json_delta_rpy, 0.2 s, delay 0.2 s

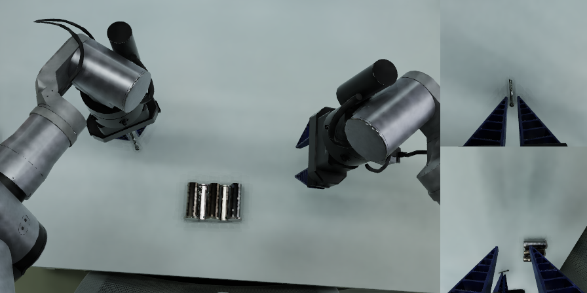R 388 -106 103, 0 24 -97, -100 0 0, 50. L 440 194 21, 0 0 -100, 46 -89 0, 17. Camera 141 14 1122, 25 2 -97, 6 -100 0

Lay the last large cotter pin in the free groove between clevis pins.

{"left": {"position": {"x": -0.9, "y": 0.0, "z": -1.8}, "rotation": {"roll": 0.1, "pitch": 0.1, "yaw": 0.2}, "grip": 0.14}}
